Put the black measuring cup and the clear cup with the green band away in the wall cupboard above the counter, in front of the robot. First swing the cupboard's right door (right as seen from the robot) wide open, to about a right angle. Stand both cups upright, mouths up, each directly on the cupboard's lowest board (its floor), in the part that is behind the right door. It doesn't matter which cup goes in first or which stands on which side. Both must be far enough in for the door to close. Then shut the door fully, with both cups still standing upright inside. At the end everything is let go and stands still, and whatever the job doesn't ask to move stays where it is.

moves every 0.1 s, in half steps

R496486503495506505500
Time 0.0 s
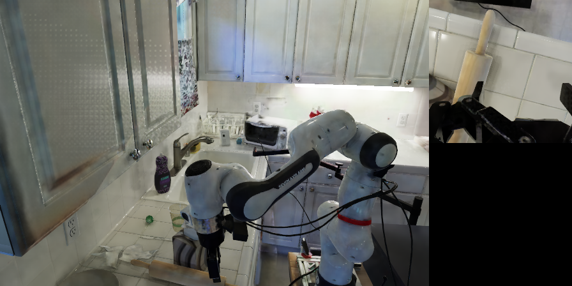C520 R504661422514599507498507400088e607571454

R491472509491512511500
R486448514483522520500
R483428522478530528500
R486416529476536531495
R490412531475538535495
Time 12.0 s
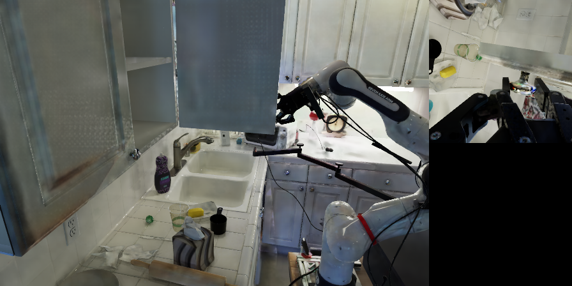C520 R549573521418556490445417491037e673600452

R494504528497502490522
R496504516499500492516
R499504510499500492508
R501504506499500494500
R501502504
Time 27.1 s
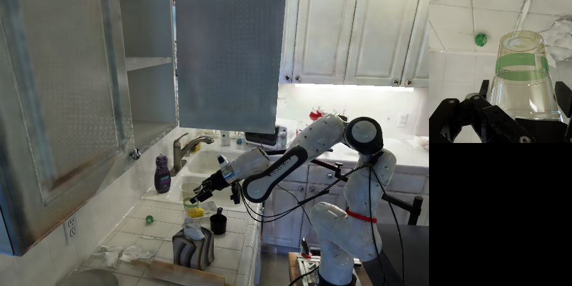C520 R478652515420559510487499401076e627576484

R536374420501534496490e566480299
R525358412501526496490e576498326
R519342410501520496490e581512355
R516370436500514498490e569516398
R511366449500510500490
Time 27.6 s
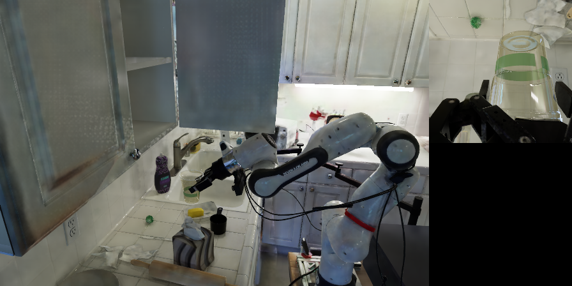C520 R480631500422560520476501403076e636575460

R503372460498506500490
R491362459
R481348455496500499490
R479340459
R476336465
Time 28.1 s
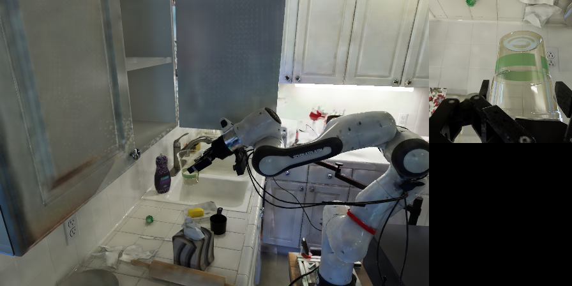C520 R480609492422560521476502403076e642577455

R477336475
R476336483
R474336501
R470338514494504499490
R458344533494506499490
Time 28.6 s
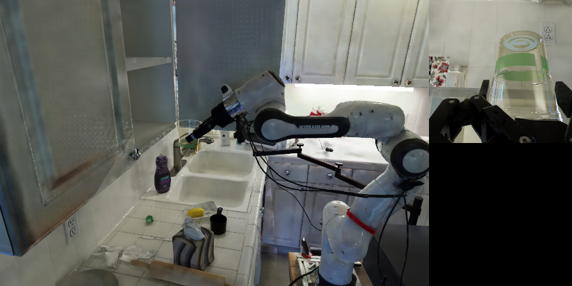C520 R479577490422559522474502403076e639576455

R447350552494508499490
R428380561496508499490
R413408566496508498490
R401432564496506498490
R417454550
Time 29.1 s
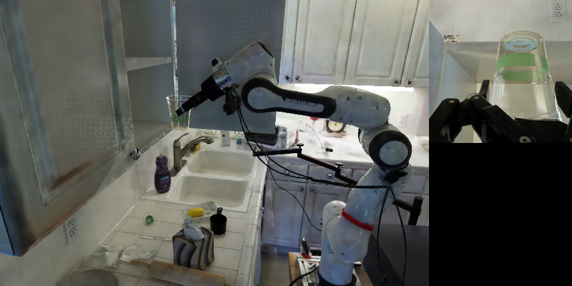C520 R470559499423559524470500405076e625572458

R414468546
R408478541
R404482540500502500490
R396492539
R395500537
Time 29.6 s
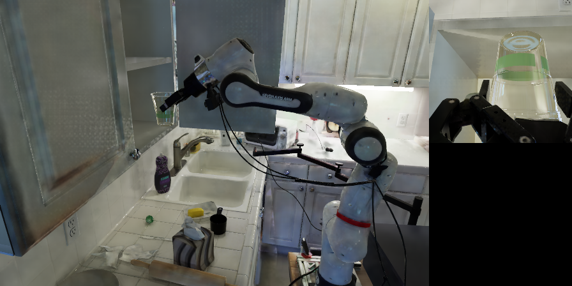C520 R456558504424560525468500405076e610571461

R409500533
R418500528
R428498525
R437496522
R451492518
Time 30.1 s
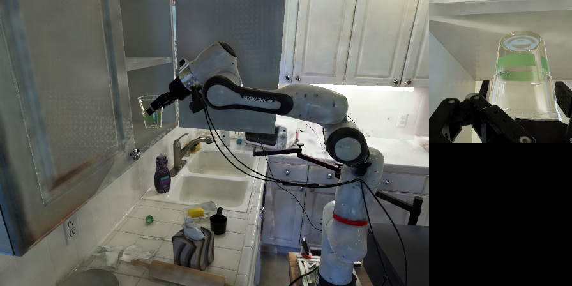C520 R445562508425562525468500405076e599571463

R456494517
R462494515
R464496514
R466496514
R470500512
